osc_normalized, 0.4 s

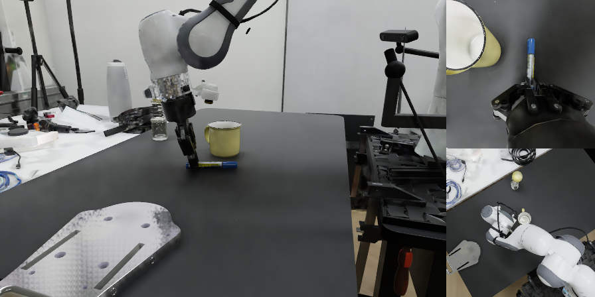R 585 192 21, -21 -12 -97, -38 92 -3, 17. Camera 255 865 283, 34 -90 -29, -94 -35 0

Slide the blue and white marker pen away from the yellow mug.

[0.002, -0.005, -0.002, -0.001, -0.006, 0.001, 0.01]
